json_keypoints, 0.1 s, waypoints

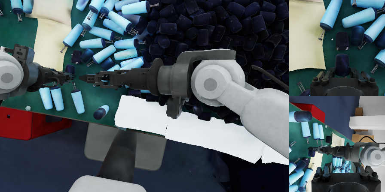R 338 108 257, -16 90 -41, -15 39 91, 53. L 315 246 40, 4 -15 -99, -5 -99 15, 37. Camera 370 -25 721, -11 -3 -99, 20 -98 1
{"right": {"points": [356.8, 0.1, 305.7, 343.5, 93.8, 223.5, 332.6, 122.1, 289.5]}, "left": {"points": [309.8, 264.1, 158.5, 313.7, 217.7, 44.4, 316.3, 273.5, 35.8]}}

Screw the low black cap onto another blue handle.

{"right": {"points": [356.2, 0.4, 305.3, 342.8, 94.0, 222.7, 331.9, 122.6, 290.0]}, "left": {"points": [305.0, 258.6, 228.7, 315.2, 222.8, 114.1, 325.1, 240.0, 111.4]}}
